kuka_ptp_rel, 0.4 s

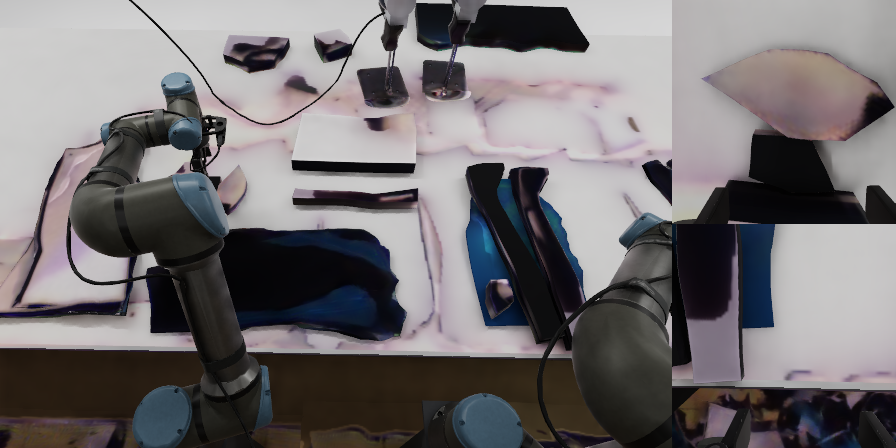R joints -136 -93 -109 -70 90 -46, 238 -751 181, 0 0 -100, 0 -100 0, 73. L joints -73 -125 -75 -68 91 101, 722 389 115, 0 0 -100, -100 -10 0, 88. Camera -122 -23 1083, 55 1 -83, 2 -100 0

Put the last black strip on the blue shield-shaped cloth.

R: GRIP(73.2)
L: PTP_REL {A1 0.18, A2 -0.79, A3 -0.46, A4 1.27, A5 -0.01, A6 0.20}
